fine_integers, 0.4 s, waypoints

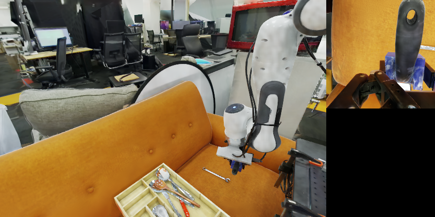R 383 -69 191, -17 -16 -97, 98 5 -18, 53. Camera 324 582 836, 54 -68 -49, -80 -61 -4
38328,-6933,19081,-21291,-22606,3691,5299

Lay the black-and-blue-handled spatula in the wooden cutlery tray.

41323,1189,22169,-14939,-28292,3676,1376
